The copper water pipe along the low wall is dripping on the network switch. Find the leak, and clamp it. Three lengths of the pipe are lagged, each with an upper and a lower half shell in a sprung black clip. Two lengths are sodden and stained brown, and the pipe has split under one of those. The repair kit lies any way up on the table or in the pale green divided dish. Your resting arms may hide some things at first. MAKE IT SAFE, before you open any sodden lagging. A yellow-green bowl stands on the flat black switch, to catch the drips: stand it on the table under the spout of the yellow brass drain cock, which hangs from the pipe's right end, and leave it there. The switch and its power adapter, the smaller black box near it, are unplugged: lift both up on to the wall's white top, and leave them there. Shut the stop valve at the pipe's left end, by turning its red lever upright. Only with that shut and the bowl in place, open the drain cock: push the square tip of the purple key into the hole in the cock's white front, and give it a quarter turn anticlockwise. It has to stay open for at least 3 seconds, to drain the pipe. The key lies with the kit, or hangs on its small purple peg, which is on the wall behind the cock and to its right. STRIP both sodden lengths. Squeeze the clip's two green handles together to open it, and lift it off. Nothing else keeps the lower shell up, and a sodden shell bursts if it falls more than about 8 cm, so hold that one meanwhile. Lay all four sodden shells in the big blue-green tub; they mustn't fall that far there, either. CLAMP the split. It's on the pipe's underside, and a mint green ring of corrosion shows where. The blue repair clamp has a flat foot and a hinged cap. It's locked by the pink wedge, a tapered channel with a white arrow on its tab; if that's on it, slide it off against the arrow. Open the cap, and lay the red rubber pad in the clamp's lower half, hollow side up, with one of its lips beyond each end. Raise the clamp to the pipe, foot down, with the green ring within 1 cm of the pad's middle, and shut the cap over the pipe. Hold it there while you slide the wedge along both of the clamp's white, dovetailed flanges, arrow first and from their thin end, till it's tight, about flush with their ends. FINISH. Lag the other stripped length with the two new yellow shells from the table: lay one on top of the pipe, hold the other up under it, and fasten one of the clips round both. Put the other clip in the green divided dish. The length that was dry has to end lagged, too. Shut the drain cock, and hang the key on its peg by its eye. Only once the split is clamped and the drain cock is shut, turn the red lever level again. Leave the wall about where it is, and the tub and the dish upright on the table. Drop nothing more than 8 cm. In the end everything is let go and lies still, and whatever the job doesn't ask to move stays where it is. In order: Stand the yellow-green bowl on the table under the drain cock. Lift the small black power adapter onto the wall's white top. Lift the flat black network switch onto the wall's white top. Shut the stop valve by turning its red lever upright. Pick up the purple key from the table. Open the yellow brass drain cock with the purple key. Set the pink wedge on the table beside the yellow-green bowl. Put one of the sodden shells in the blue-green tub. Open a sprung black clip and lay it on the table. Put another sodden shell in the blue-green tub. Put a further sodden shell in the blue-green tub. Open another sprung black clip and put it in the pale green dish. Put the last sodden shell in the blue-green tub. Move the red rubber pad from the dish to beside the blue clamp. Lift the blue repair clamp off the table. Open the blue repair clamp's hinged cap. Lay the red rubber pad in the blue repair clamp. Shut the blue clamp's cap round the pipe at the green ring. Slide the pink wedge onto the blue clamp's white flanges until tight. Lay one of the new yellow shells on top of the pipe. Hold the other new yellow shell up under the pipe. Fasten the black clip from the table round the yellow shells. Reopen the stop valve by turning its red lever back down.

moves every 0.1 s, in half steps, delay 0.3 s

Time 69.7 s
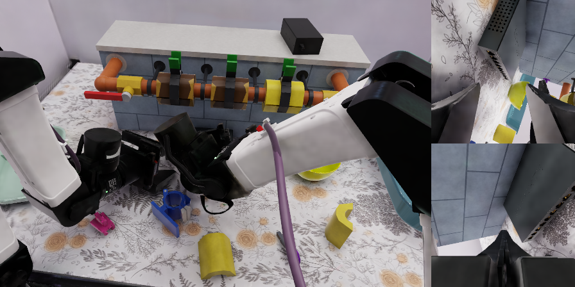C544 R492608368506538592527588461000 L481619363543540581518408535061

R511540507495500494500 L502480516507498495500
R508522503 L504482516506498495500
R506520499 L504482516506498495500
R508522497496500496500 L504482514506498495500
